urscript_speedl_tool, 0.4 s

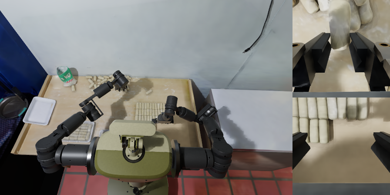R 141 1098 487, -2 97 25, 100 2 1, 78. L -189 1133 811, -4 95 30, 99 -1 14, 25. Camera 1218, 2 84 54, 100 -2 0

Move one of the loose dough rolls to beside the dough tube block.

speedl(in_tool([0.000, 0.000, 0.000, 0.00, 0.00, 0.00]), a=5) # right
rq_move(0) # right
speedl(in_tool([-0.005, 0.004, -0.010, -0.03, 0.01, 0.10]), a=5) # left
rq_move(172) # left
